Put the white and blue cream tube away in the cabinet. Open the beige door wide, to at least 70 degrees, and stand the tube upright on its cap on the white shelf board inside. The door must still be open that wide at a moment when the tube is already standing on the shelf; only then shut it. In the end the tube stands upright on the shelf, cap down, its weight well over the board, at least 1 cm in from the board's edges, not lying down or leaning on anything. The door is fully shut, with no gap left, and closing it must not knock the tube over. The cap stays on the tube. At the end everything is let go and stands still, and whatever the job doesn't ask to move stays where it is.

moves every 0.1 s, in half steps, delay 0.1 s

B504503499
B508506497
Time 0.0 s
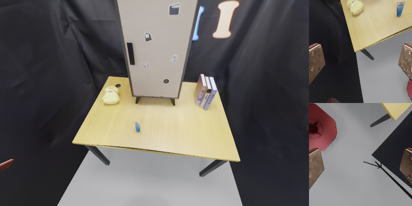C550 R598586224499597523577487562074e645568203 L383590279503572570586534462074e343592254 E500536

B512509495
B514511495
B515512494
B515512494
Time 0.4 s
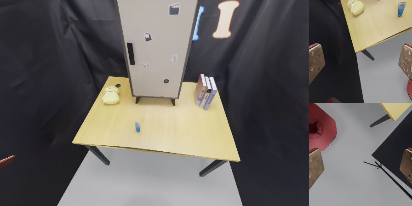C550 R597586225499597523578487562074e644568204 L382590282503572569586534461074e342592258 E500536

B516512493
B516512493
B516512494
B516512494
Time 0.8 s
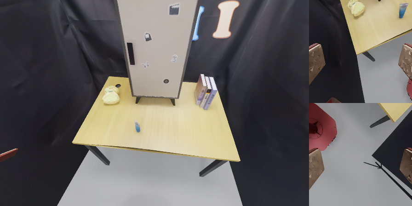C550 R595586228499597523579487561074e641568206 L381590288504572569585534460074e340592263 E500536

B515512494
B515512493
B515512493
B515512493
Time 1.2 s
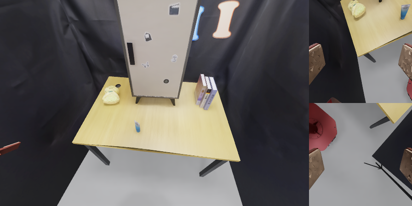C550 R593586231499597523579487560074e639568208 L379590293505572569585534459074e339592269 E500536

B516512493
B516512494
B516512494
B516511493
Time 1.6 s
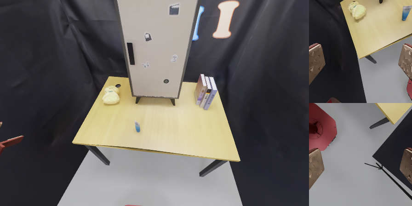C550 R591586233500597523580487558074e636568210 L378590298506572569584534458074e337592275 E500536

B515511493
B515512493
B515512493
B516512494
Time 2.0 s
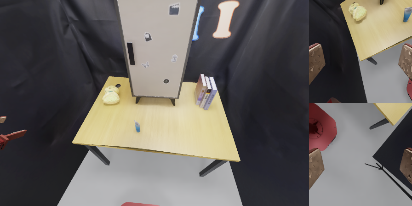C550 R589586235500597523581487557074e634568212 L377590304507572569584534457074e336592281 E500536

B516512494
B516512494
B516512494
B515512493
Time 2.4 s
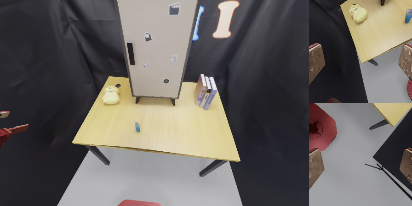C550 R587586238500597523582487556074e632568214 L376590309508572569583534456074e334592287 E500536

B515512493
B515512493
B515512494
B516512494
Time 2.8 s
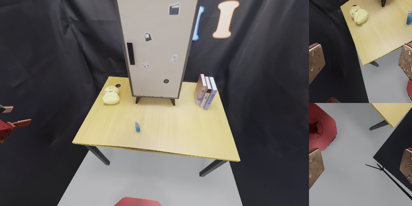C550 R585586241500597523582487555074e630568216 L375590314508572569582534455074e333592293 E500536

B516512493
B516512493
B516512494
B515512493
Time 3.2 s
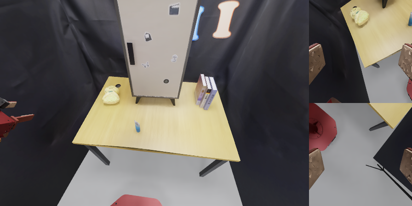C550 R583586244501597523583487554074e627568218 L374590320509572569582534454074e332592299 E500536

B515512493
B515512494
B515512494
B516512493
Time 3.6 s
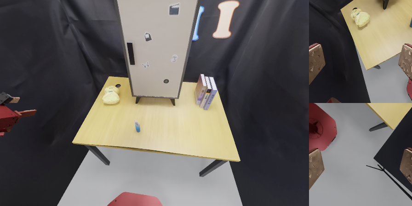C550 R581586246501597523584487553074e625568220 L373590325510572569581534452074e331592305 E500536

B516512493
B516512493
B515512494
B515512494
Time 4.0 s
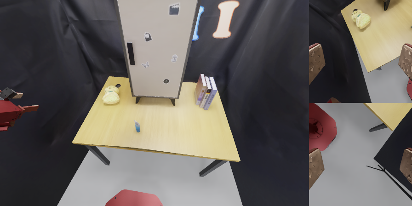C550 R579586249501597523584487552074e623568222 L372590331511572569581534451074e330592311 E500536

B515512494
B515512494
B516512493
B516512493
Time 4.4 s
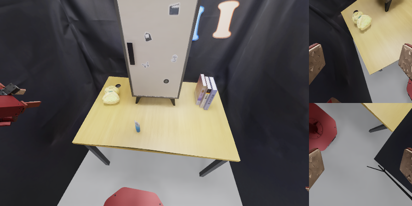C550 R577586252502597523585487551074e621568224 L372590336512572568580534450074e328592317 E500536

B516512493
B516512493
B515512494
B515512494
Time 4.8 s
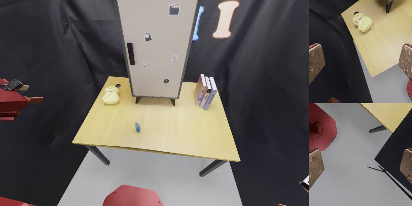C550 R575586254502597523586487550074e618568227 L371590342513572568579534449074e328592323 E500536

B515511493
B515511493
B515512493
B515512493
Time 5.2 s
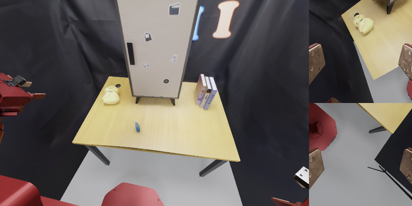C550 R574586257502597523586487549074e616568229 L371590347514572568579534448074e327592329 E500536

B516512494
B516512494
B516512494
B515512493
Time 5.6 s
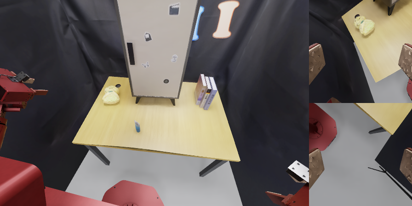C550 R572586260503597523587487547074e614568231 L370590352515572568578534447074e326592335 E500536

B515512493
B515512493
B515512493
B515512494
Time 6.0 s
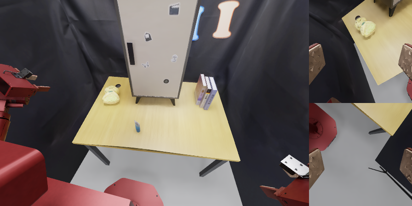C550 R570586263503597523588487546074e612568233 L370590358516572568577534446074e325592341 E500536

B516512494
B516512494
B516512494
B515512493
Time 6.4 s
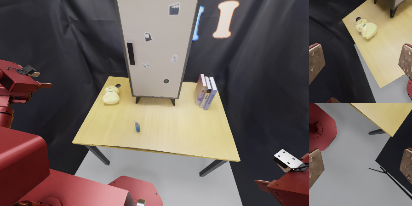C550 R569586266503597522588487545074e610568236 L369590363517572568577534445074e325592347 E500536

B515512493
B515512493
B515512493
B516512494
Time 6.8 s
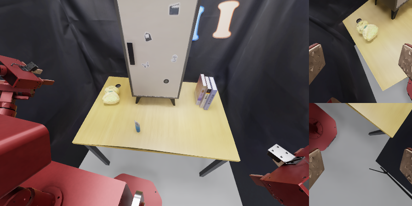C550 R567586268503597522589487544074e608568238 L369590369517572567576534444074e324592353 E500536

B515512494
B515512493
B515512493
B515512493
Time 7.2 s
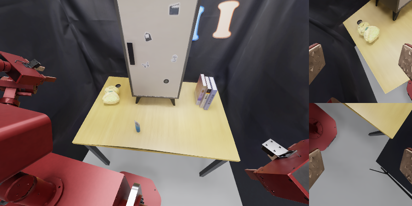C550 R565586271504597522589487543074e606568240 L369590374518572567575534443074e324592359 E500536

B516512493
B516512494
B516512494
B515512494
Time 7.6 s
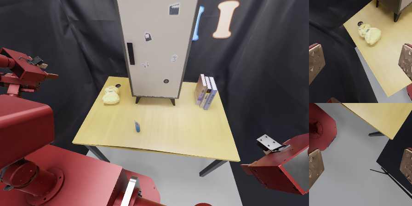C550 R564586274504597522590487542074e604568242 L369590380519572567574534442074e324592365 E500536

B515512494
B515512494
B515512493
B515512493
